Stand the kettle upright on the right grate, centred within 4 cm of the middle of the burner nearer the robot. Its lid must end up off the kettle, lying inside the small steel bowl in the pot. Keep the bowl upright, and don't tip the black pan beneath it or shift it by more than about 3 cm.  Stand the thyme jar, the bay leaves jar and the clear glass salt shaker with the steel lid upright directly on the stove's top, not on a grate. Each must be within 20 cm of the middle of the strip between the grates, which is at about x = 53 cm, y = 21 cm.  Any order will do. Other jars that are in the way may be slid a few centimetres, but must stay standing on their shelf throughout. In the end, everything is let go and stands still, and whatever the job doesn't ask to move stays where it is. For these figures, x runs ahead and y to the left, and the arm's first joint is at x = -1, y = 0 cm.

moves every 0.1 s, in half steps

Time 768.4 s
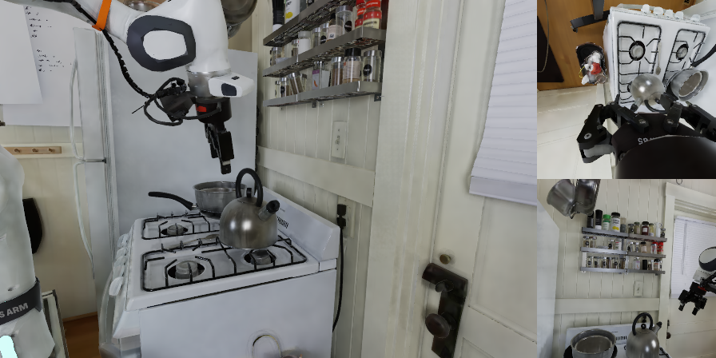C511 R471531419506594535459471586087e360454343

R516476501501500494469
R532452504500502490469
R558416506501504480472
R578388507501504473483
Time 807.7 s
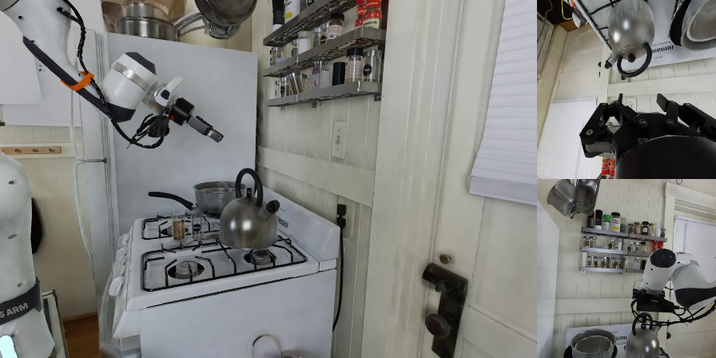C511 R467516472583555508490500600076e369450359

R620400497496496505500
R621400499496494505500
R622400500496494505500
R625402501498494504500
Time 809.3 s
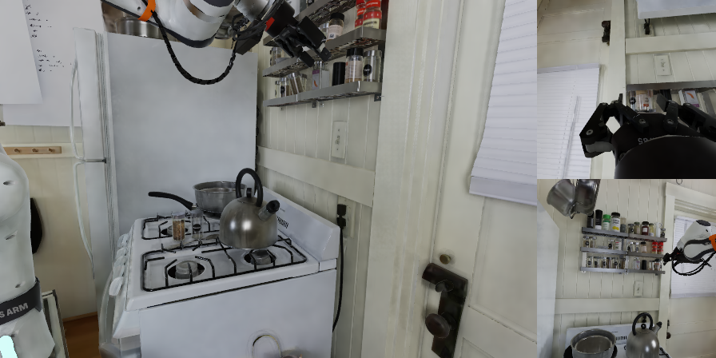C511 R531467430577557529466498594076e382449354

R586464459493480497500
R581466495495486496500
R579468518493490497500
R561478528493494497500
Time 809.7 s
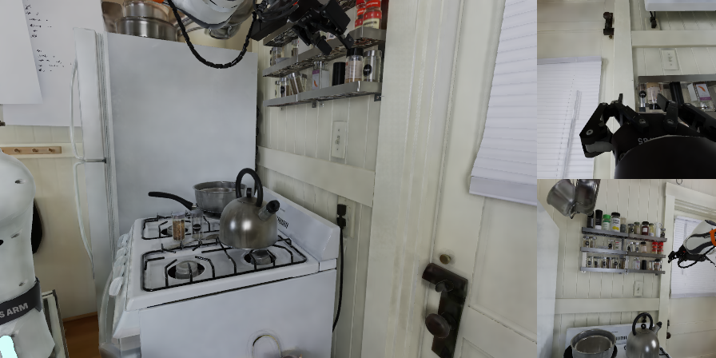C511 R540463423575556534460498592076e387450354

R545488530493498500500
R531494527493498500500
R522498521493498500500
R519498516494498502500
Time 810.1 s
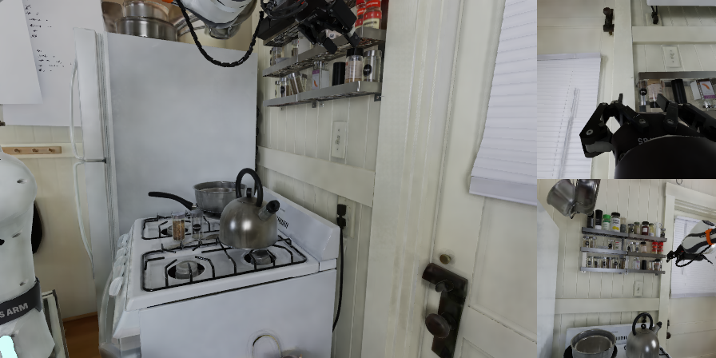C511 R543462425576556534460499592076e389450358

R516498516494498502500
R515498514
R512500511
R509500506
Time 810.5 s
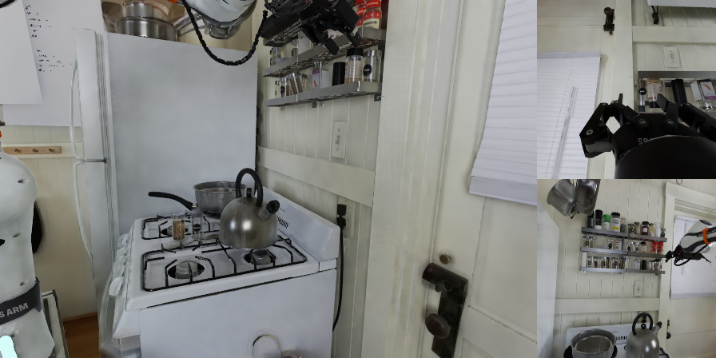C511 R545461427575557533459501591076e391450360

hold
hold
R495500496
R495500496
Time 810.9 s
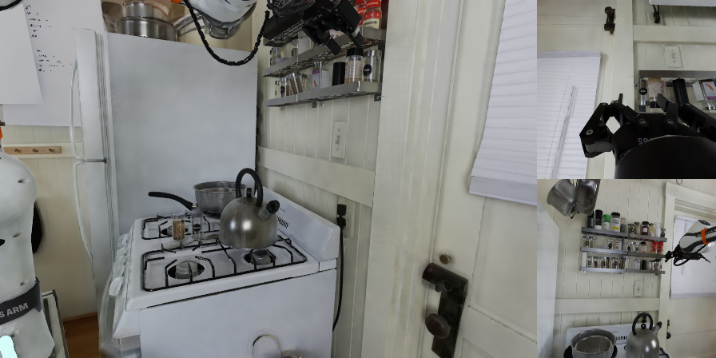C511 R546461427575557532459501591076e392450361

R494502499
R494502499
R509516503500500500476
R526530509500500500476
R541544513500500500479
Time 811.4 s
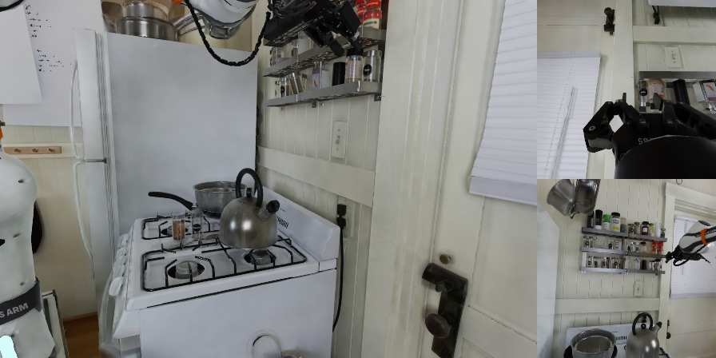C511 R547463427574558533459501591057e393450362

R554552518502500499489
R562544523
R562536523
R562526525498502494500
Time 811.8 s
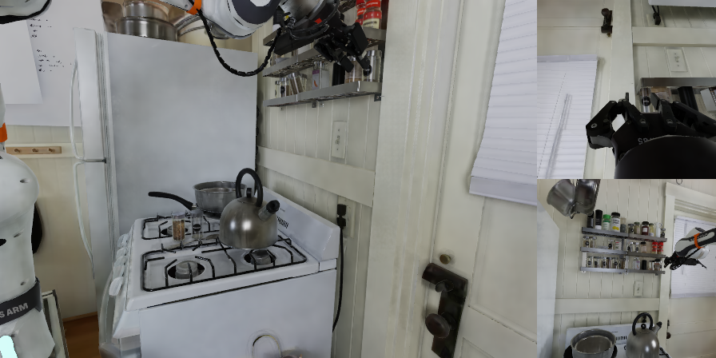C511 R553471430573559534458499591051e397450367

R559522525498502494500
R542512532498502494500
R526504538498502494500
R511498541500502493500
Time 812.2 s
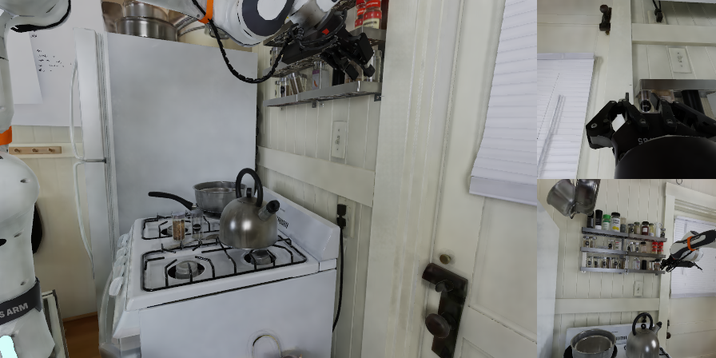C511 R557474435573559534457501590051e401452373

R501494543501504494500
R497494541502506496500
R494496541502506496500
R497498534502506496500
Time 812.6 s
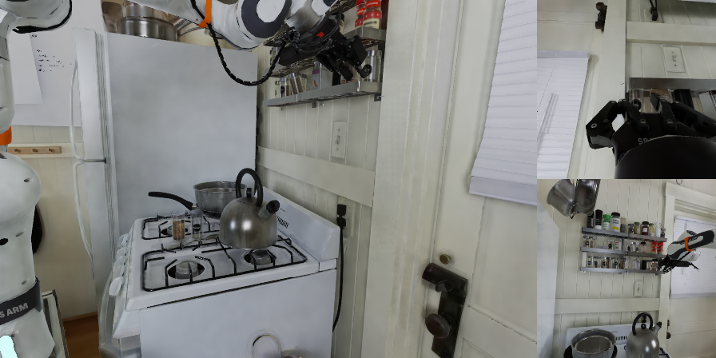C511 R555474441573559534457501590051e401452374

R499498527502506496500
R513498508502506496500
R524498493502506496500
R535498495502506496500
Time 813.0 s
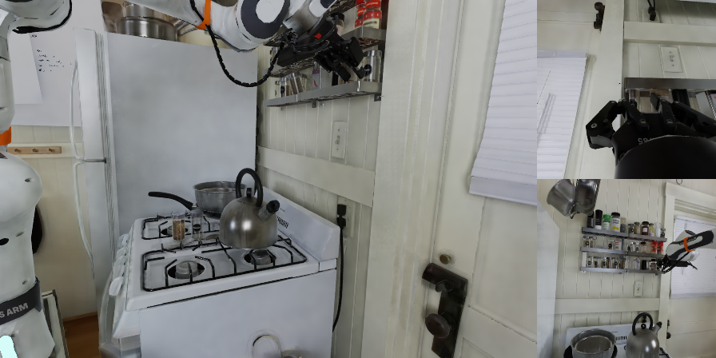C511 R554474442573559534457501590051e401452375

R543498499502506496500
R551500506502504496500
R552502512
R554502514
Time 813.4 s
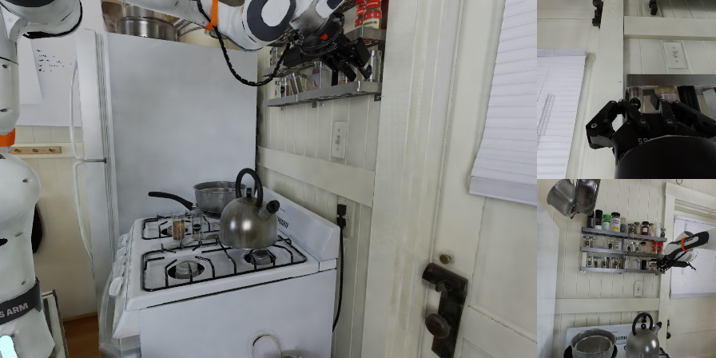C511 R559474443574558534458500591051e404453378

R555502516
R544502511
R532502507
R522502504
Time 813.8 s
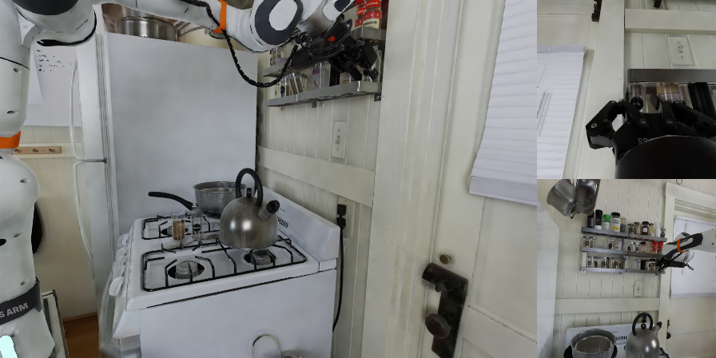C511 R563474444574558534458500591051e407455382

R517502503
R513502501
R510502500
R510502500
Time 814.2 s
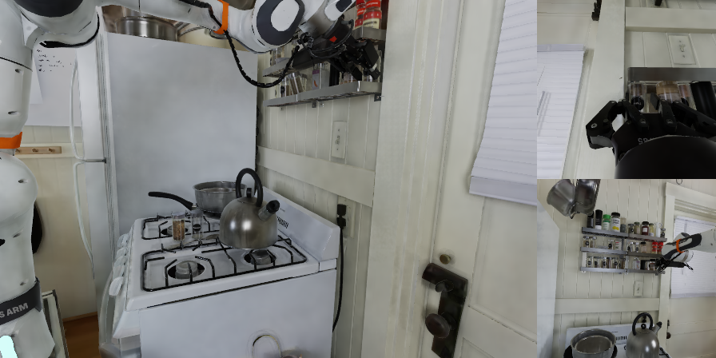C511 R564474445575557534459501591051e408456383

R507502500
R504502499
hold
hold
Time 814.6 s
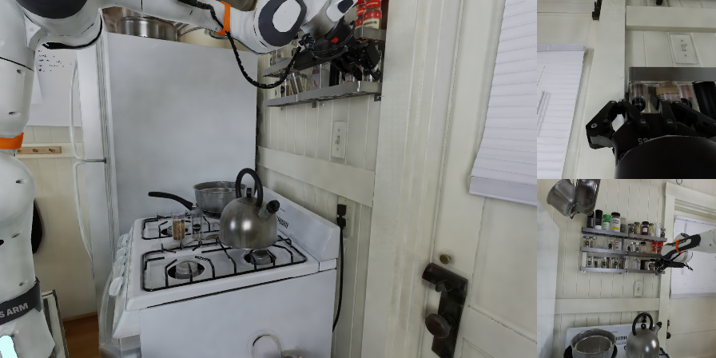C511 R565474445575557533459501591051e409456383

hold
hold
R497498500500500500460
R497498500500500500460
R497498500500500500460
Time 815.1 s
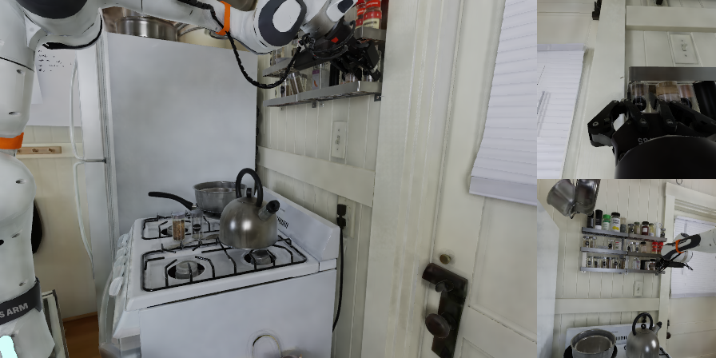C511 R565474445575557533459501591043e409456383

R497500500500500500460
R497500500500500500460
R497500500500500500460
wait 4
R493494497503500493490
R489486495504500488490
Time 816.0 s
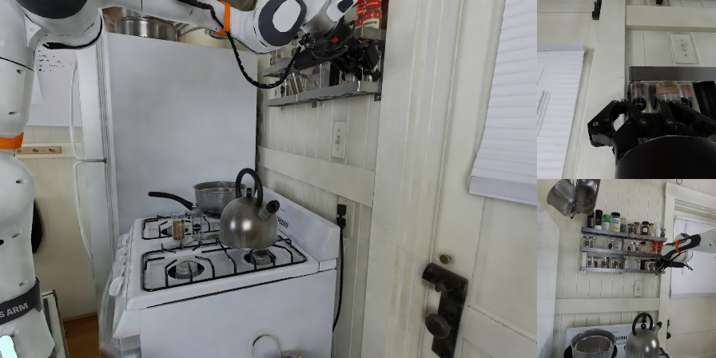C511 R565474445575557533459501591043e408456383

R480484492507500483490
R470484489510500479490
R461486486511500478490
R454486483512500479490
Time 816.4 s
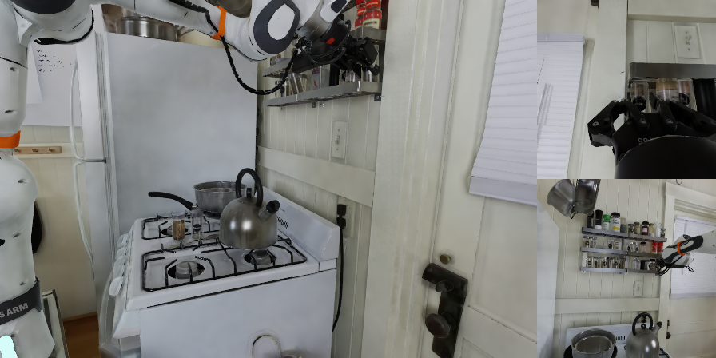C511 R564471444581547535459503591043e406454380

R453484482510500486490
R453482482507500493490
R457484484506500498490
R460488484506500498490
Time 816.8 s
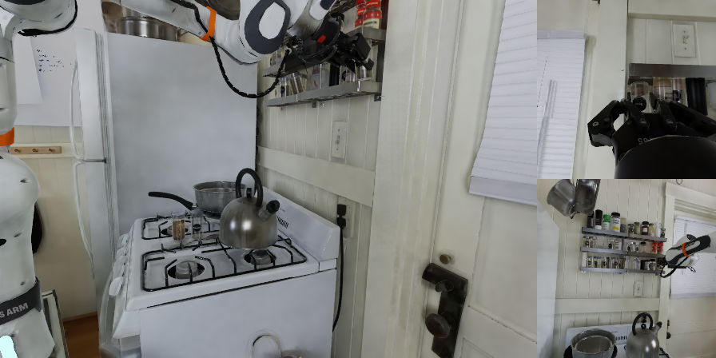C511 R559468442583544536459503591043e402452375

R461496483
R460498484506500498490
R456502482506500498490
R451506483506500498490
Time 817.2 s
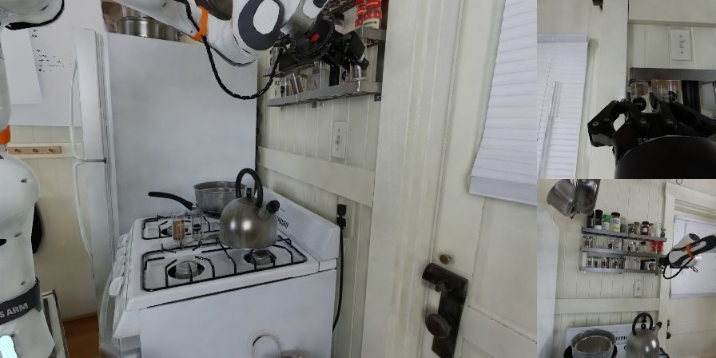C511 R555468440583544535459503591043e399451371

R445506480506500498490
R439508479506500498490
R432504476506500501490
R428500474
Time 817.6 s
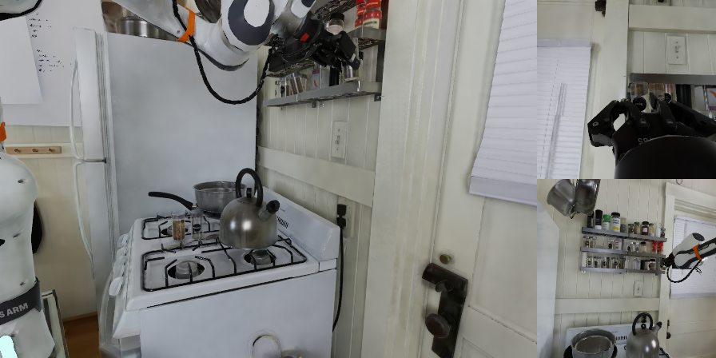C511 R549469437583544535460503592043e394450365

R415502479505500504490
R403508483503502505490
R388522522501510509490
R379534557501516512490
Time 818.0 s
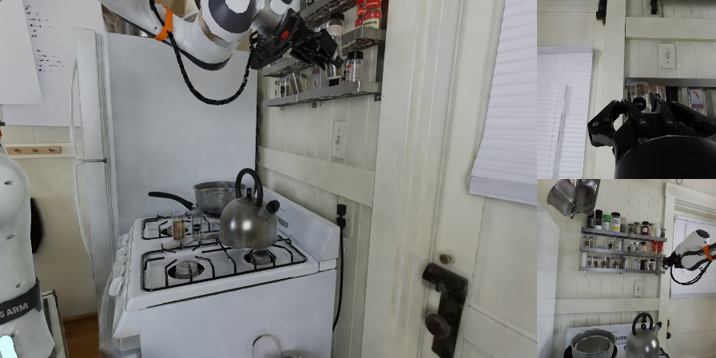C511 R537469437583545533462503592043e386449359

R374542588501522512490
R377546600500526514490
R383548594501526512490
R387548586501528512490
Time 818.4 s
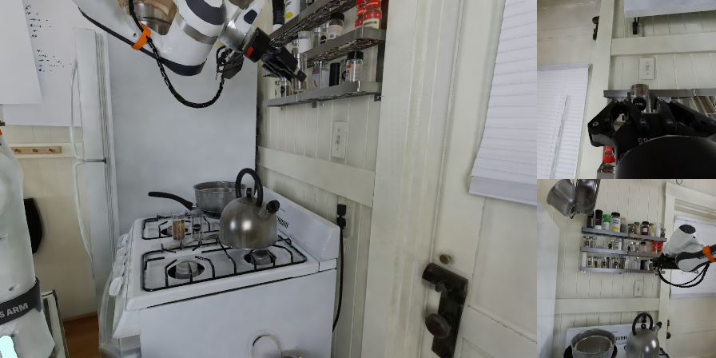C511 R518476454582552524471502596043e378449361

R387554572501526509490
R384558564500524507490
R382568551502522506490
R379576540501518504490
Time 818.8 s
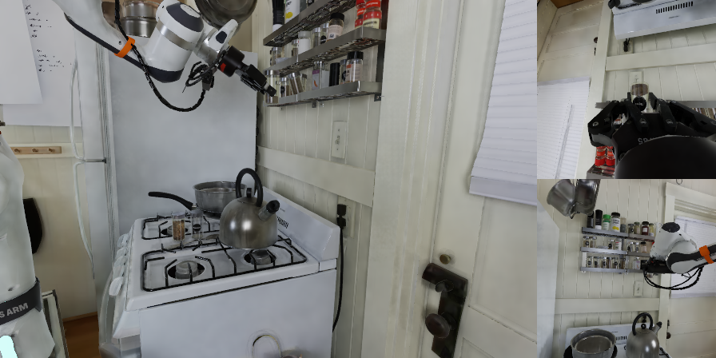C511 R499485467581557515481502598043e374449364

R378584524501516502490
R375590514501512502490
R374594500502510499490
R372596491503508498490
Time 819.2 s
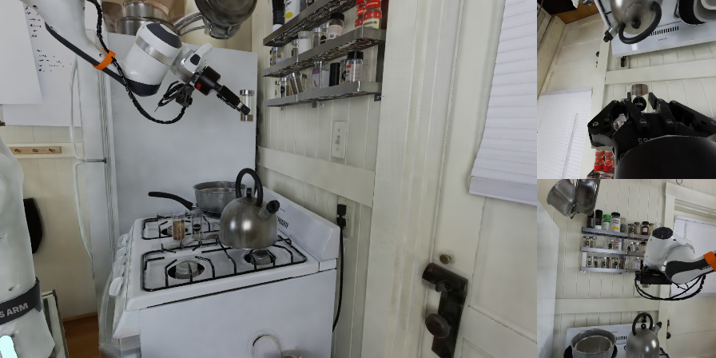C511 R481498472580559510486502599043e368450363

R372598487502506496490
R372600484502506496490
R372598484502504496490
R373598486504504495490
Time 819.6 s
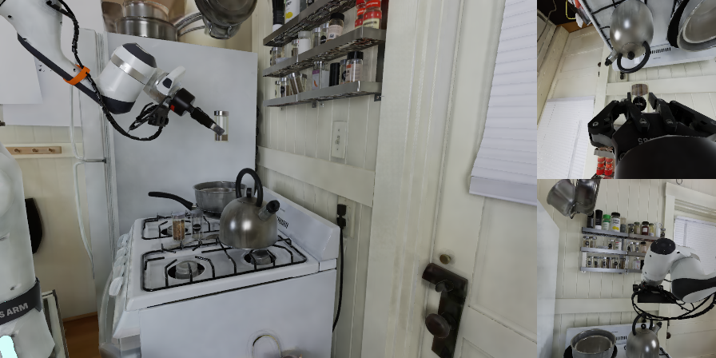C511 R462514473580559509487503599043e362451360

R373596486504504495490
R376596486504506495490
R377596488505506497490
R377596491505506497490
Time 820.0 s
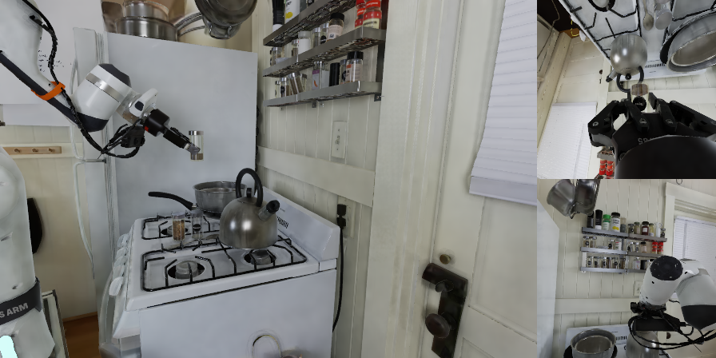C511 R442529473581557508488503599043e357453358

R377598491504506499490
R376600494504506499490
R376602496504506502490
R375606499504506502490
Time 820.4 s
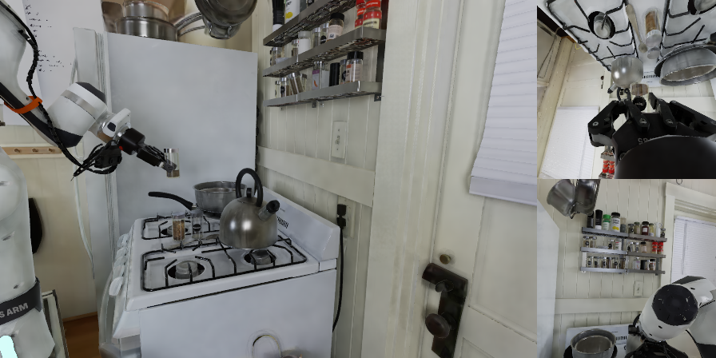C511 R424543472583556508489502599043e356453360

R385612502502506503490
R391618505502506503490
R422618508502504506490
R453616516502504506490
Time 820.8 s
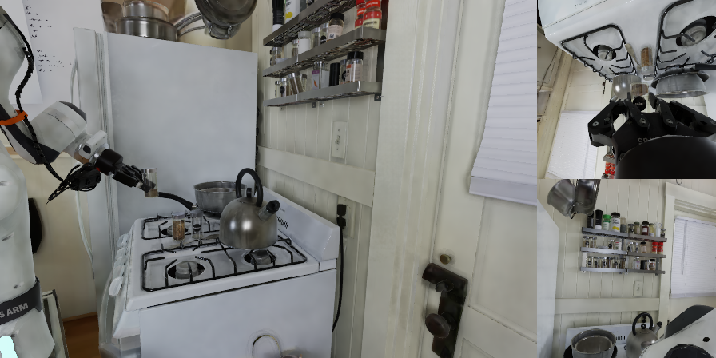C511 R408558471583555507489503599043e360452368

R487612524502504506490
R505616525503506508490
R511616526502506510490
R511618526502506510490
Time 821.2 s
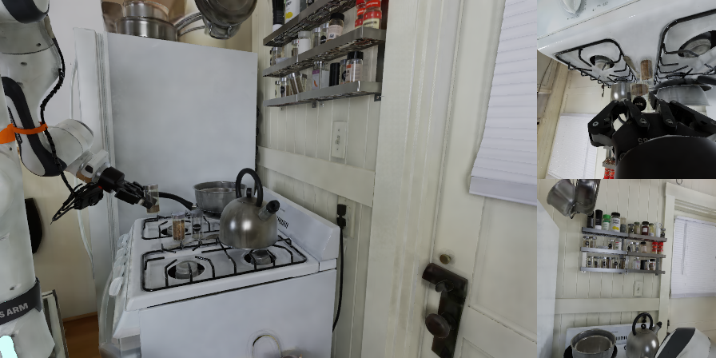C511 R409571473584553507490502599043e375452383

R506604523502504510490
R504592519502504510490
R501578516501504509490
R500568514502502506490
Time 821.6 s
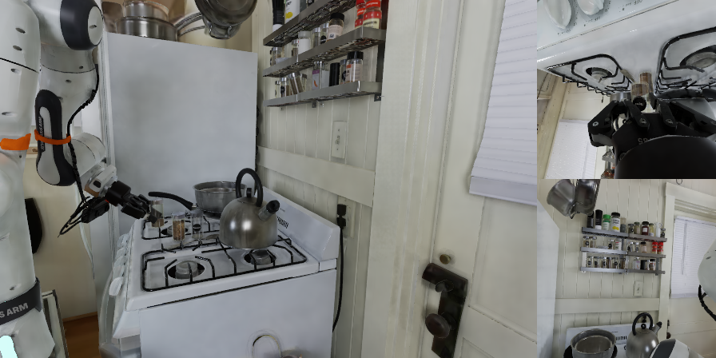C511 R412583474582556506491502600043e390456396

R499562513
R501560512
R499554508
R499546508
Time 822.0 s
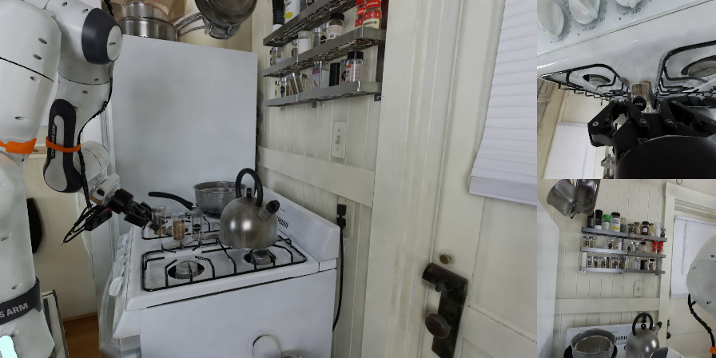C511 R413590475582557506491502600043e396460402

R497540507
R497536507
R496536505
R496536505
